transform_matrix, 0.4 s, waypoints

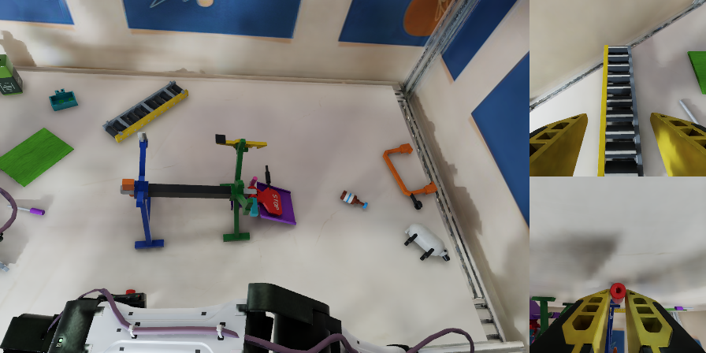R 157 153 18, 50 -1 -86, 0 100 -2, 16. L 259 462 44, 42 57 -71, 80 -60 0, 78. Camera -1 -2 699, 53 -14 -84, -8 -99 12
right matrix: -0.865 -0.001 0.502 0.157 -0.010 1.000 -0.014 0.153 -0.502 -0.017 -0.865 0.018; gripper: 0.016
left matrix: 0.422 0.802 0.422 0.259 0.570 -0.597 0.565 0.462 0.705 0.002 -0.709 0.044; gripper: 0.078

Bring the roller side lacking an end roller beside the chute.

right matrix: -0.867 -0.002 0.498 0.157 -0.002 1.000 0.000 0.157 -0.498 -0.001 -0.867 0.015; gripper: 0.001
left matrix: 0.421 0.802 0.423 0.259 0.569 -0.597 0.565 0.462 0.706 0.003 -0.708 0.044
